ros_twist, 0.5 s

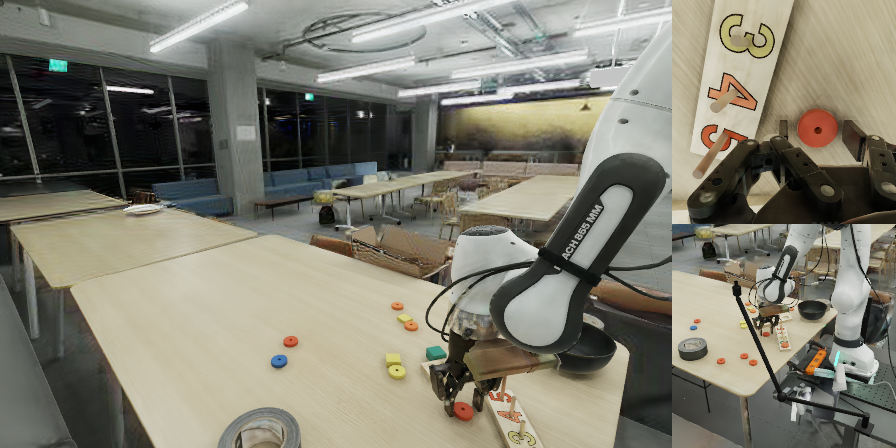R 405 47 12, 0 1 -100, 56 83 1, 52. Camera 217 571 498, 68 -69 -25, -72 -70 -1

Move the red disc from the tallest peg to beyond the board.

twist: {linear: {x: -0.001, y: 0.000, z: 0.115}, angular: {x: 0.00, y: 0.00, z: 0.00}}
gripper: {position: 0.055}
